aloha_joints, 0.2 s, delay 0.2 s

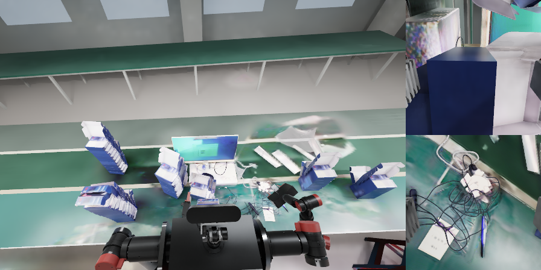R joints 112 -58 -74 -139 41 124 -19, 316 -411 325, 59 -1 -81, 46 -81 35, 70. L joints -62 -121 86 -71 -145 44 92, 383 144 109, 99 -13 -3, 3 0 100, 70. Camera -94 25 1356, 66 0 -75, -3 -100 -3
[-1.074, -2.115, 1.508, -1.242, -2.534, 0.772, 1.600, 1.00, 1.947, -1.017, -1.290, -2.430, 0.716, 2.170, -0.330, 1.00]

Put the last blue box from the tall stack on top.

[-0.996, -2.117, 1.554, -1.339, -2.522, 0.750, 1.583, 0.78, 1.947, -1.017, -1.290, -2.430, 0.716, 2.170, -0.330, 1.00]
